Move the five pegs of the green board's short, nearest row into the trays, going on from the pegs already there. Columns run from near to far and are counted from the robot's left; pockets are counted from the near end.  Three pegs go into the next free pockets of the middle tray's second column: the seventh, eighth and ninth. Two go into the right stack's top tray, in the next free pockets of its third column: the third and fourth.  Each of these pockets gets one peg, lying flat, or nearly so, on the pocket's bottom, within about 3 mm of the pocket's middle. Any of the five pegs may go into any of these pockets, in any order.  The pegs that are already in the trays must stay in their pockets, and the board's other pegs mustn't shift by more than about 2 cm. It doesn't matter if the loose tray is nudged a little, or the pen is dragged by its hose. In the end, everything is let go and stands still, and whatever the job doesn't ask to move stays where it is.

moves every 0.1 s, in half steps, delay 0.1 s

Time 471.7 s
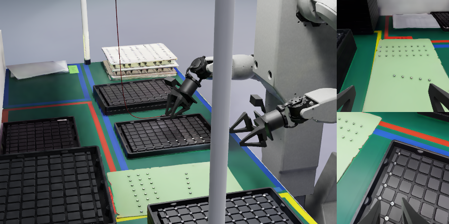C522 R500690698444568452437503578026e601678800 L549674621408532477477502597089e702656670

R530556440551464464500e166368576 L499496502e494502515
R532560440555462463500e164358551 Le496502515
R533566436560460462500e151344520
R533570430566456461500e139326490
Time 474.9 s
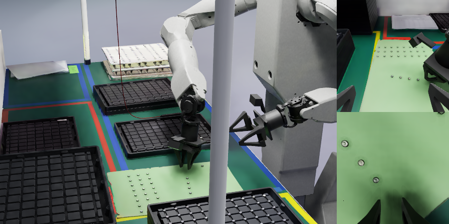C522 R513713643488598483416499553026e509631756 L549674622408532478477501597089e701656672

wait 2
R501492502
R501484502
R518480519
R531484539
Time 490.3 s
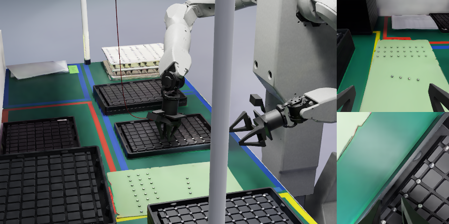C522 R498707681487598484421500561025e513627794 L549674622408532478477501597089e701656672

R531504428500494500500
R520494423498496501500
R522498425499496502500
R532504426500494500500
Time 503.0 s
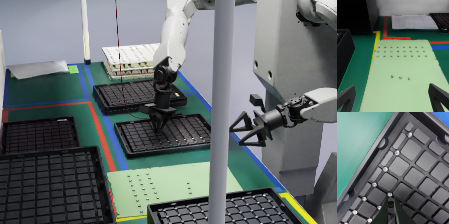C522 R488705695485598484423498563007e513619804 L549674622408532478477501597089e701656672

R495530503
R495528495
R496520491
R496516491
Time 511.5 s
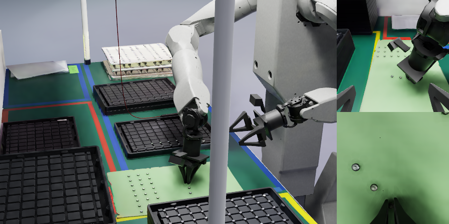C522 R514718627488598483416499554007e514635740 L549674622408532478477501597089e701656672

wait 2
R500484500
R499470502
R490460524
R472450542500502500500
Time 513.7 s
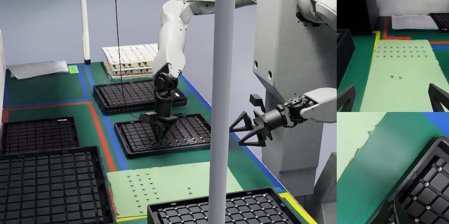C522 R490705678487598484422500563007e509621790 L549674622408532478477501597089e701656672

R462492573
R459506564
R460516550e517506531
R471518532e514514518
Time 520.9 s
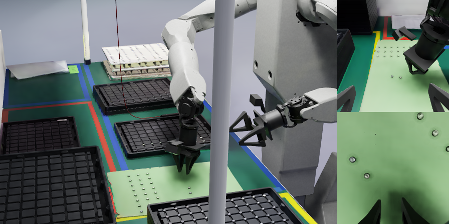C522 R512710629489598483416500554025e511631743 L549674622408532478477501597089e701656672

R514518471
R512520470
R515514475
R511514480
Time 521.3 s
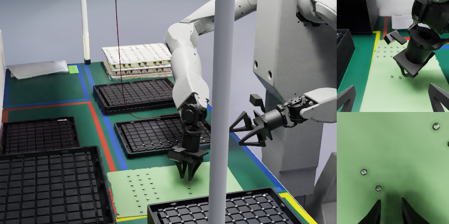C522 R514713624488598484416499554025e513633737 L549674622408532478477501597089e701656672

R504516486
R504518491
R501518496
R502516494
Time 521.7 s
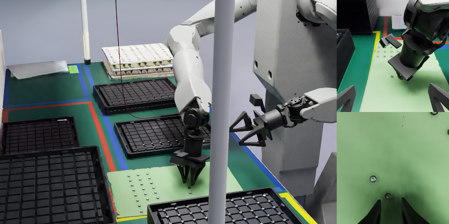C522 R515716621488598483416499554025e515634734 L549674622408532478477501597089e701656672

R502516492
R502512492
R503508495
R502504499
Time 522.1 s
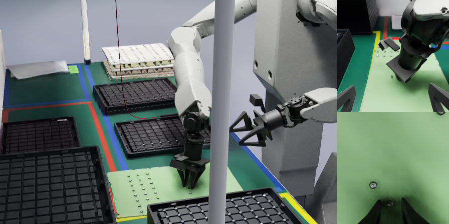C522 R515718620488598483416499554025e516635733 L549674622408532478477501597089e701656672

hold
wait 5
R502502499500500500480
R502500501500500500480
R499496504502500501490
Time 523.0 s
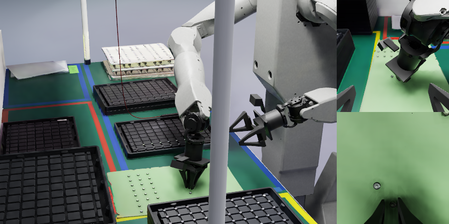C522 R516718619489598482416501554012e516635733 L549674622408532478477501597089e701656672

R495492503
R496492501
R495494503
R497496503
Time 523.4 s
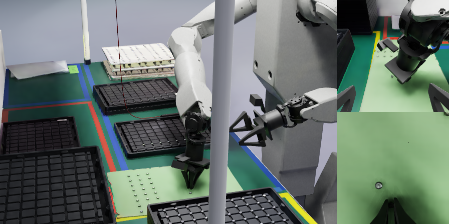C522 R516718619489598483416500554007e516636732 L549674622408532478477501597089e701656672

R495498503
R495498503
R495496503
R497498503
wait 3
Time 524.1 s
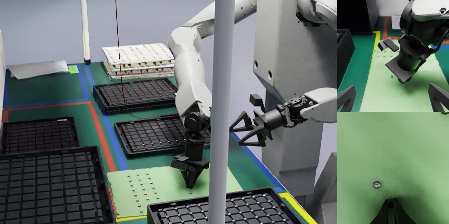C522 R516718620489598483416500554007e516635733 L549674622408532478477501597089e701656672

hold
R500486500
R499472502
R496458524
R493450542
R488464563
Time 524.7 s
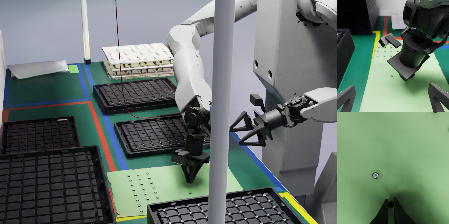C522 R516713623489598483416500554007e514634736 L549674622408532478477501597089e701656672

R480480575499500502500
R482490578
R485494581
R486494579
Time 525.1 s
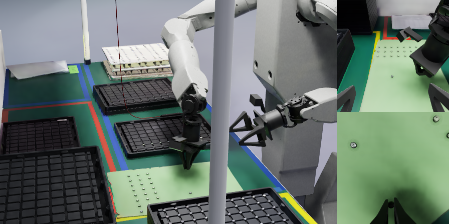C522 R514709636489598483415500553007e510631750 L549674622408532478477501597089e701656672

R488494576498500499500
R486494577
R486494577e491478574
R486494577500500500500
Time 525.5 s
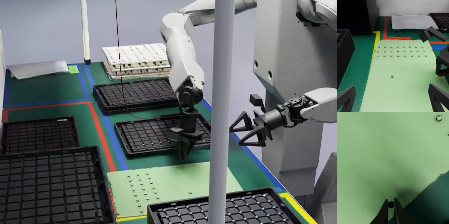C522 R512708651489598483415500553007e508628764 L549674622408532478477501597089e701656672

R487492575
R487492573
R488494576
R488496577500498500500
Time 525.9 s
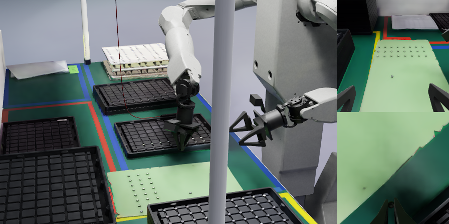C522 R510707665489598483415499553007e507625778 L549674622408532478477501597089e701656672

R490496578
R488494577e524496581
R488492577e528500582
R490496576
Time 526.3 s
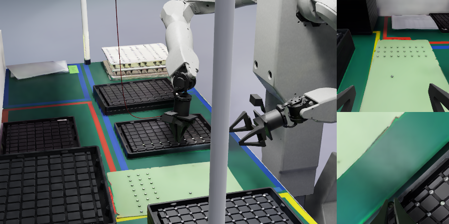C522 R507705680488598483414498551007e510622793 L549674622408532478477501597089e701656672

R497502582
R496500580
R492494577498498499500e538494576
R490496578e544498578
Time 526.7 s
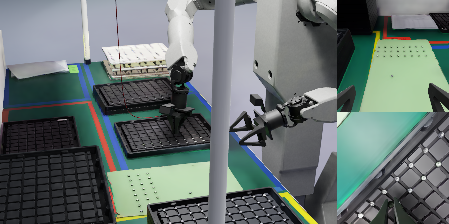C522 R505704695488598483414499551007e515620807 L549674622408532478477501597089e701656672

R493498581
R499504584
R496498580
R490494578
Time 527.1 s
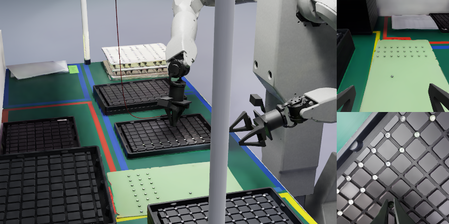C522 R504703710489598482414499550007e523617821 L549674622408532478477501597089e701656672

R490494578e550488563
R488494577502500501500e552490561
R492498578
R507506583
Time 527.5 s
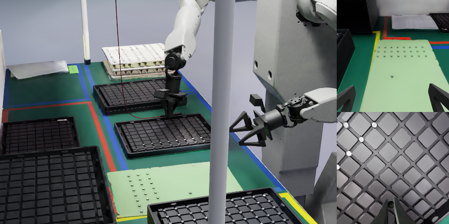C522 R500701724487598482413498550007e531613832 L549674622408532478477501597089e701656672

R500500581501498498500
R490494578
R486492577e553480549
R484490576e556482546
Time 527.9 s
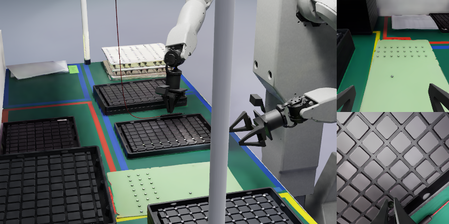C522 R500702739489598483413499548007e540608842 L549674622408532478477501597089e701656672

R491496580
R507508584
R499502582
R488494576
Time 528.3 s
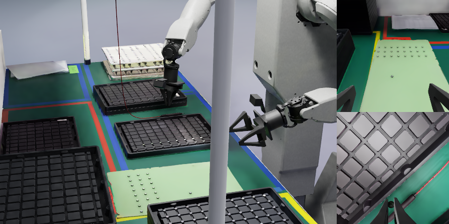C522 R499701754490598483412499548007e549603850 L549674622408532478477501597089e701656672

R485490575498500501500
R484490576
R486492579e549480527
R488494577500500500500e545482524
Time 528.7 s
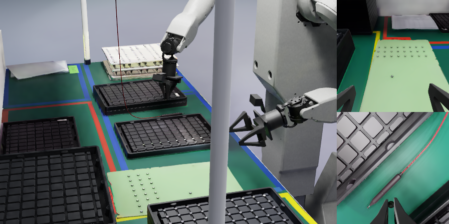C522 R497699768490598482412499548007e558597856 L549674622408532478477501597089e701656672

R493498581e546478522
R505508590
R503508592
R491498580502500501500
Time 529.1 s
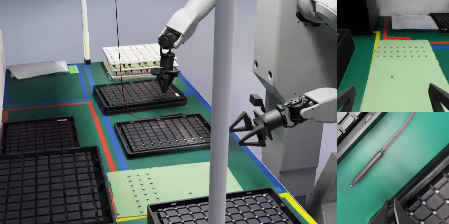C522 R495698783490598482412499547007e566593860 L549674622408532478477501597089e701656672

R488494576
R491494572
R488494576500498500500
R488496577
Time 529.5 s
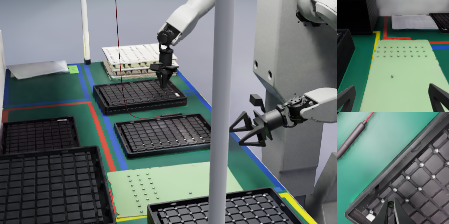C522 R494698797490598483411499546007e572589862 L549674622408532478477501597089e701656672

R492498547
R492508539
R490514539
R493518533
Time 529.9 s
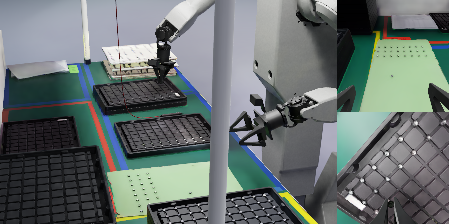C522 R491697809489598483412498547007e575587864 L549674622408532478477501597089e701656672

R492524521
R497528503
R498528493
R496524491
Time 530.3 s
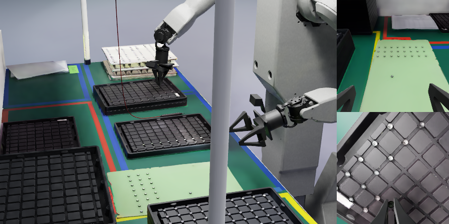C522 R489701814489598484412498547007e574587863 L549674622408532478477501597089e701656672

R496520493
R498514493
R499512496
R499512496
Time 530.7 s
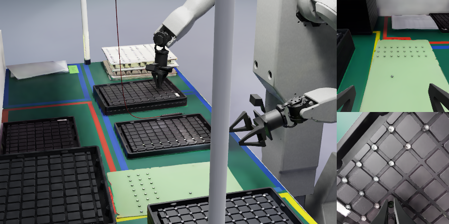C522 R489704813490598483411498546007e572589863 L549674622408532478477501597089e701656672

R500516494
R498516491
R500512492
R500506492
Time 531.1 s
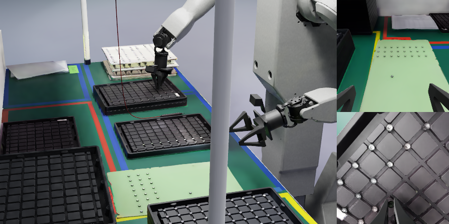C522 R488706813490598484411498546007e571590862 L549674622408532478477501597089e701656672

R502504494
R502502494
R501502496
R502504494
R501504496
R501502496
hold
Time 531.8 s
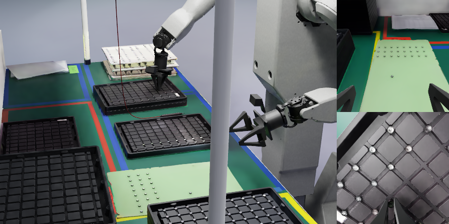C522 R488706812490598483411499546007e571590862 L549674622408532478477501597089e701656672

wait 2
R500504500
R500508500
R502512501
R502512501
R501512502
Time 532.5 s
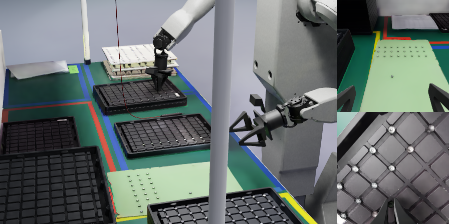C522 R488708812490598483411499546007e570591862 L549674622408532478477501597089e701656672

R499510502
R499508502
hold
hold
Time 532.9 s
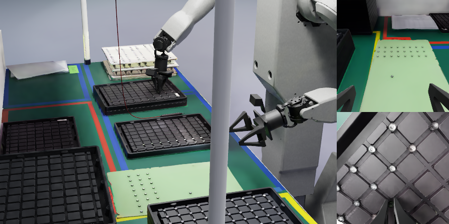C522 R489709812490598483411499546007e570591862 L549674622408532478477501597089e701656672

hold
hold
R500500500500500500519
R500500500500500500519
R500500500500500500514
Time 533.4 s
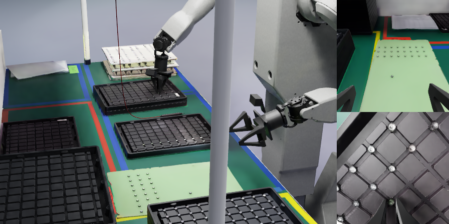C522 R488710812490598483411499546018e570591862 L549674622408532478477501597089e701656672

hold
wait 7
R501486498
R501472496
R502460478
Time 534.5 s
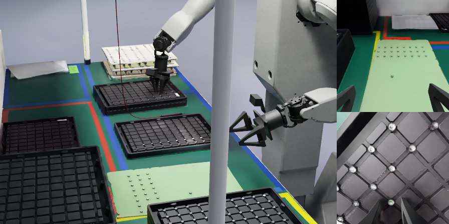C522 R488710812490598483411499546025e570591862 L549674622408532478477501597089e701656672

R504450460
R504462439
R506480429
R509494426500502500500
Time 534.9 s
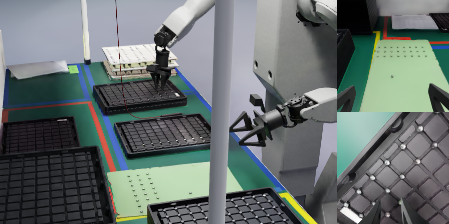C522 R490702805490598483412499547025e571590862 L549674622408532478477501597089e701656672

R511500418
R509500418
R509500420
R511500420
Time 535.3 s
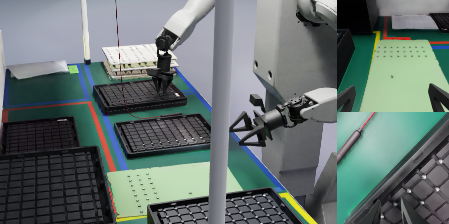C522 R492703790490598483412499548025e566594860 L549674622408532478477501597089e701656672

R511502420
R511502420498500499500
R509500420
R510502422e473540478
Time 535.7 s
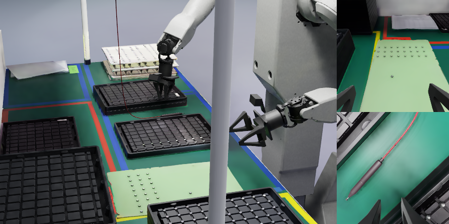C522 R493703777489598483412499548025e561598857 L549674622408532478477501597089e701656672

R513504421e471544476
R519510420e470546473
R531516415501500496500
R530512417
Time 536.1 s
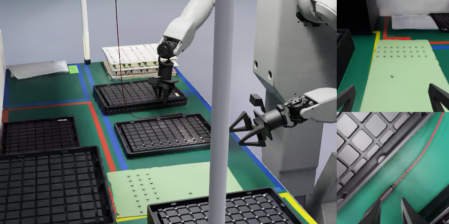C522 R492702763486598483413496549025e555604853 L549674622408532478477501597089e701656672

R516506424
R509500420
R501492416
R496486414
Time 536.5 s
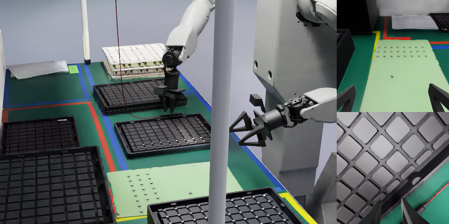C522 R500707747491598484413500550025e546611846 L549674622408532478477501597089e701656672

R498488415497500503500
R505496419
R511502420
R515504419
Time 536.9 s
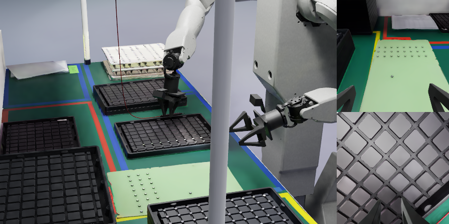C522 R499704733488598483414498551025e538614838 L549674622408532478477501597089e701656672

R511500418
R506500421
R507500419
R509500420
